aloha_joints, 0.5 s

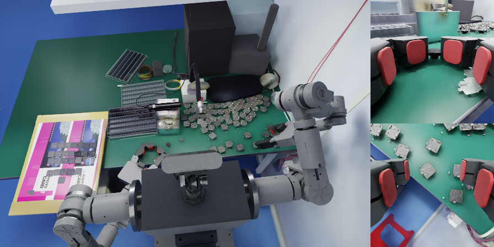R joints 30 97 22 108 -96 -83 45, 368 -462 110, 33 27 -90, 63 -78 -1, 106. L joints 113 95 -78 -74 41 -35 -22, 434 167 22, 84 -54 -10, -55 -84 -6, 2. Camera -160 24 1284, 50 -3 -87, -10 -99 -2
[1.976, 1.652, -1.369, -1.290, 0.708, -0.616, -0.390, 0.02, 0.527, 1.684, 0.390, 1.892, -1.676, -1.442, 0.781, 1.00]

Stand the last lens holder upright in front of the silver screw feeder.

[1.987, 1.650, -1.368, -1.306, 0.711, -0.608, -0.393, 0.44, 0.527, 1.684, 0.390, 1.892, -1.676, -1.442, 0.781, 1.00]
